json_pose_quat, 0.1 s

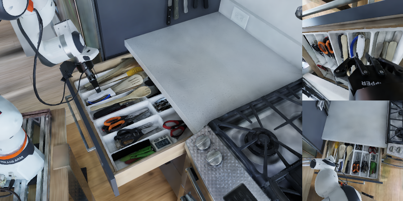R 300 319 -81, 25 -27 -93, -20 92 -32, 34. Camera 376 -559 798, 14 64 -75, 98 -21 0
{"arm": {"position": [0.300, 0.319, -0.081], "rotation": [0.110, -0.121, 0.975, -0.152], "gripper": 0.034}}

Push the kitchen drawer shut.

{"arm": {"position": [0.276, 0.312, -0.032], "rotation": [0.095, -0.126, 0.980, -0.122], "gripper": 0.000}}
